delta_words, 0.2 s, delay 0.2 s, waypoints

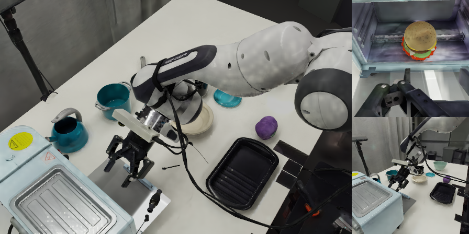R -166 831 455, -54 54 -64, -76 1 65, 68. Camera 947, 0 78 63, 100 0 0

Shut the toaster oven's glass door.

R right 4 down 13 away 77 tipleft 1 close 45
